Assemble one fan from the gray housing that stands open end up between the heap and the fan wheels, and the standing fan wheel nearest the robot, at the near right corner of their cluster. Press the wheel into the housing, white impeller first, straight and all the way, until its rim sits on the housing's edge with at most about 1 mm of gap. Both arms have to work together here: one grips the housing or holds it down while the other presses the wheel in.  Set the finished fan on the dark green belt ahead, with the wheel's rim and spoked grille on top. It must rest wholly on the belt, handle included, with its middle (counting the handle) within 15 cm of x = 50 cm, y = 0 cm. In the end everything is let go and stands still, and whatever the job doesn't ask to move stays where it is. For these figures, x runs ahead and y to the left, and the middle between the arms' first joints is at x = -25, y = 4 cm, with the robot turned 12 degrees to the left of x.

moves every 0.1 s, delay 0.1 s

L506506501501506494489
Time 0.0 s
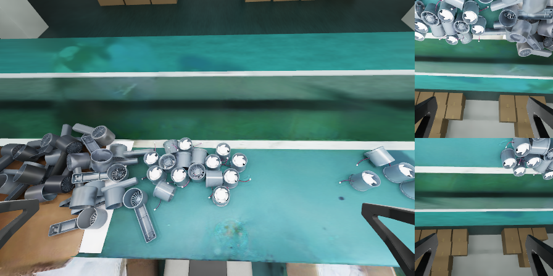C560 R553551254495581558400496497089e596551170 L434553256506582557400504505089e388552173

L513513503501512488489
L514516503500515486494
L515513504501515487500
L515511505500515488500
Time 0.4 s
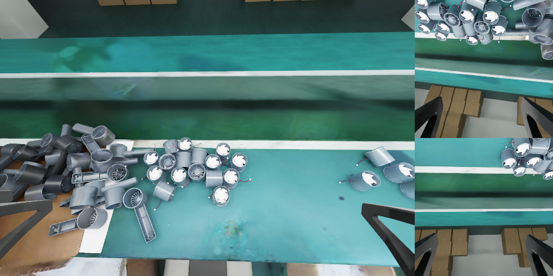C560 R553551254495581558400496497089e596551170 L438557258527579556404519520078e389555173

L515510505499516489500
L515507507498516491500e497506521
L516506507498516492500
L516503507499516493500
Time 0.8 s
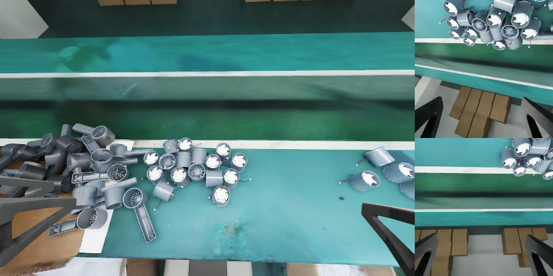C560 R553551254495581558400496497089e596551170 L444562261549574545414533539078e388558179

L515504507498516493500
L515504507497515495500
L515502507497514496500e495487523
L516502506497514497500e494480521
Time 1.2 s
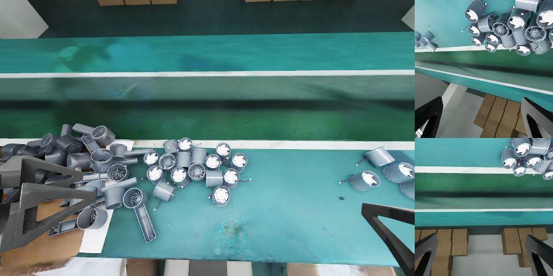C560 R553551254495581558400496497089e596551170 L450565264564571531427542554078e387558189

L516505506496513499500
L517505505496512500500
L516501507497510501500
L516502506497509502500e497466520
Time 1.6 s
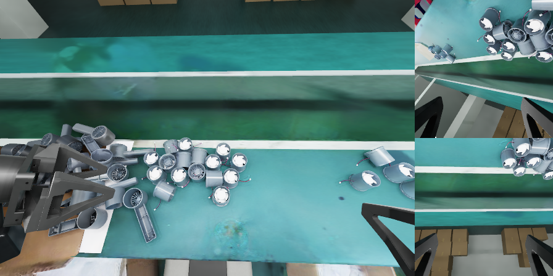C560 R553551254495581558400496497089e596551170 L457567267569571515438547563078e386551198

L515502506497508503500
L514503505497507505500
L514502506498506505500
L515502507499505506500e511499524
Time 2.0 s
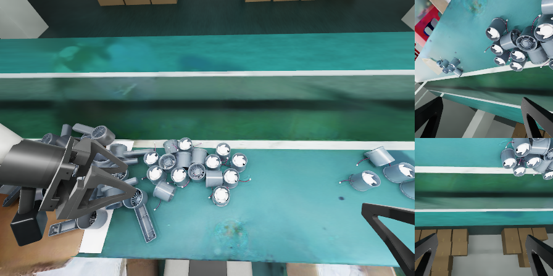C560 R553551254495581558400496497089e596551170 L464570268567575504443547568078e387541206

L515506504499503507500
L516507503499502508500
L516507501498502508500
L517508499499501508500
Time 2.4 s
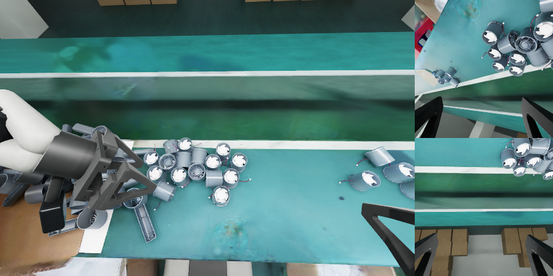C560 R553551254495581558400496497089e596551170 L471573270558581501441542569078e391538215

L516508500500499509500e509476512
L518510500500498509500e510474511
L517509501501497509500
L518510500502496509500
